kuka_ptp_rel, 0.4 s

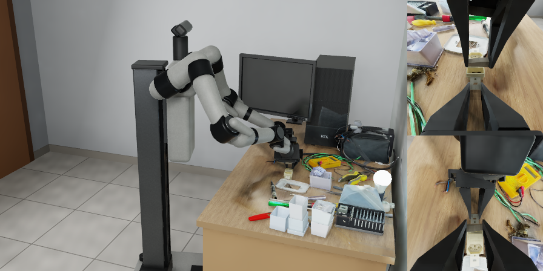R joints -33 30 -60 -98 13 27 -28, 483 69 69, 18 67 -72, 98 -15 11, 27. L joints -16 28 -22 -65 3 -24 -80, 492 95 20, -12 -86 -50, -99 15 -1, 19. Torso joints 615. Base. Camera 321 -1732 829, -11 93 -34, 99 11 0

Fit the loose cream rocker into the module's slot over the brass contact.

R: PTP_REL {A1 1.09, A2 -0.87, A3 0.07, A4 1.95, A5 -1.17, A6 -1.19, A7 0.00}
R: GRIP(22.6)
L: GRIP(14.6)
